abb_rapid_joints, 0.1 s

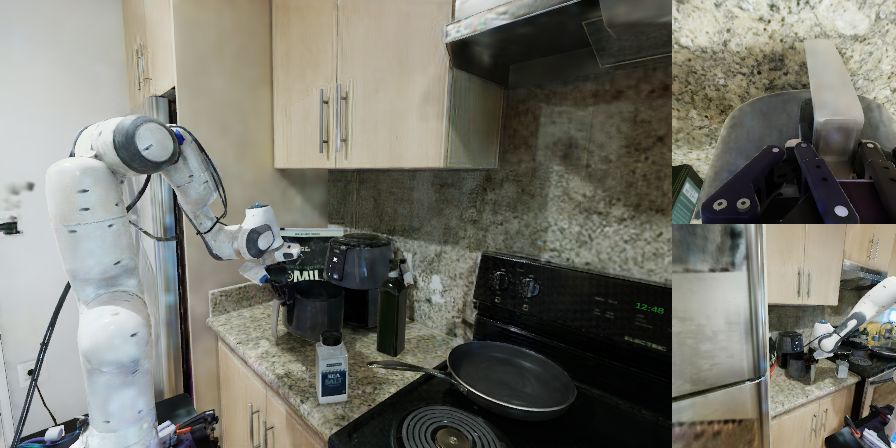R joints -3 -7 27 -145 -7 155 27, 480 202 138, 28 3 -96, -3 100 2, 30. Camera -32 -728 569, 60 78 -15, 79 -61 1
MoveAbsJ [-2.7,-6.9,26.6,-145.2,-6.9,155.5,27.2], vmax, fine, tool0;
g_MoveTo 30.2;

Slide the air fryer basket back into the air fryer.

MoveAbsJ [-3.8,-5.2,26.8,-143.2,-10.2,155.1,28.5], vmax, fine, tool0;
g_MoveTo 0.0;
